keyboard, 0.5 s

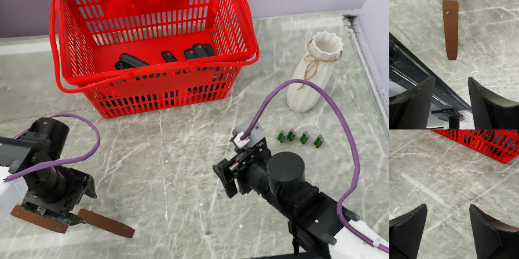R 65 702 279, -60 38 71, 76 0 65, 60. L -234 742 188, 0 100 0, 34 0 94, 50. Camera 870, 0 90 44, 100 0 0

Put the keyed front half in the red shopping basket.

R> d1 s1 L> x1
